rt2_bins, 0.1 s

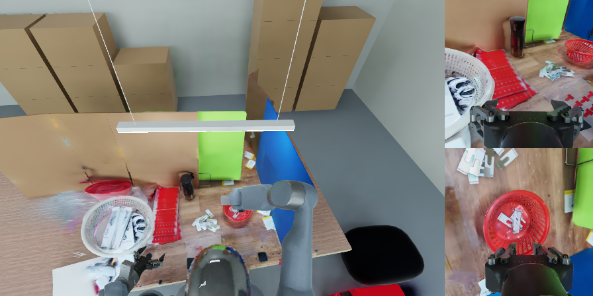R 567 -100 122, 39 -13 -91, 92 2 39, 32. L 297 331 143, 77 -23 -60, -28 -96 1, 103. Camera -73 -11 1296, 68 3 -73, 4 -100 0

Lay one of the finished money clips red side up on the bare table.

0 128 128 128 128 128 128 178 128 128 128 128 128 128 7
